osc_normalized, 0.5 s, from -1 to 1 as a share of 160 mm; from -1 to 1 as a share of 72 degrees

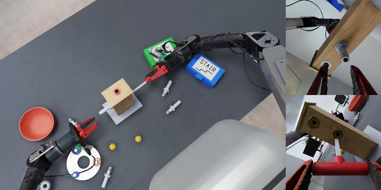R 435 -155 115, 2 100 -1, 47 -2 -88, 63. L 438 127 114, -1 -100 1, 81 -1 -59, 32. Camera 222 61 919, 21 -17 -96, -63 -77 0

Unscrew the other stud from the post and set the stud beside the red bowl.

[0.000, 0.000, 0.000, 0.000, 0.000, 0.000, 0.03, 0.007, -0.072, 0.003, 0.002, -0.011, -0.004, 0.35]
